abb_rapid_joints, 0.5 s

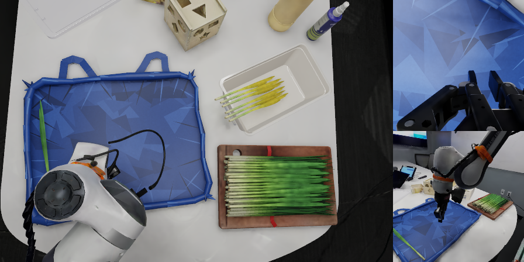R joints 10 19 28 -130 -16 151 16, 424 348 106, 3 4 -100, -55 83 2, 22. Camera 435 198 853, 17 -15 -97, -1 -99 15
MoveAbsJ [10.3,18.8,27.7,-130.3,-16.0,150.5,15.8], vmax, fine, tool0;
g_MoveTo 22.2;

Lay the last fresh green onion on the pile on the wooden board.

MoveAbsJ [30.6,39.8,19.6,-98.4,-18.5,136.2,45.2], vmax, fine, tool0;
g_MoveTo 21.5;
